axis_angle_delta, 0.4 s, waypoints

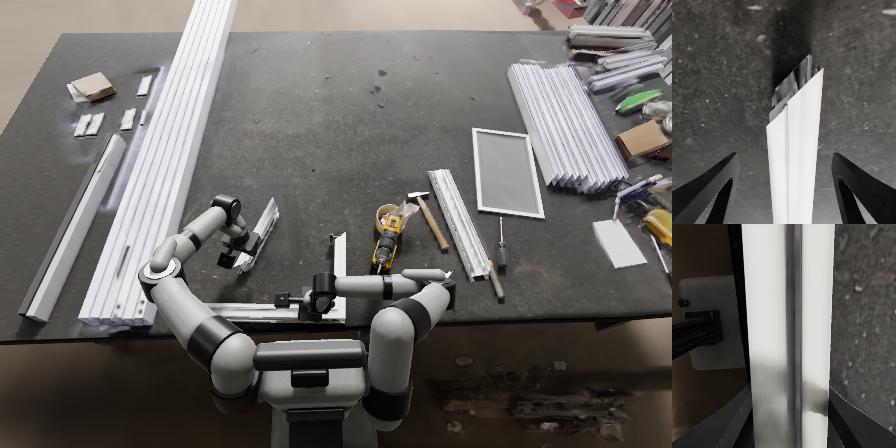R 238 37 54, 2 26 -96, 100 -6 1, 37. L 439 232 99, -2 1 -100, 39 92 0, 61. Camera -131 -32 1194, 52 -3 -85, -4 -100 1

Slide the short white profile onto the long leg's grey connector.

right position: 0.1 -0.3 0.0; rotation: -0.77 0.61 -0.19 1.1; gripper: 0.0
left position: 0.8 0.5 -3.4; rotation: -0.04 -0.35 0.94 0.8; gripper: 6.2
